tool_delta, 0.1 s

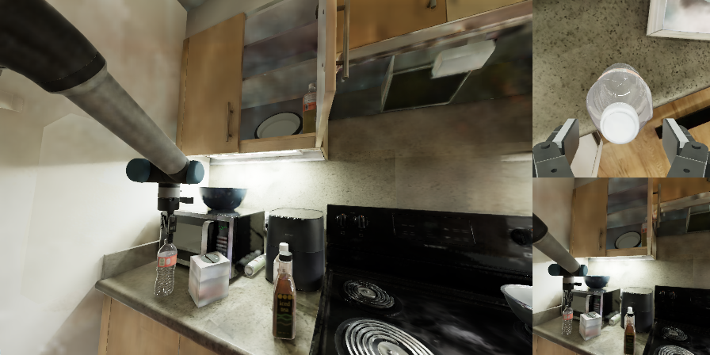R -374 195 659, 2 100 2, 69 0 -72, 61. Camera 400, 0 -8 100, 100 -4 0

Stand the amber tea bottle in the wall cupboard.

R500500477500499500504
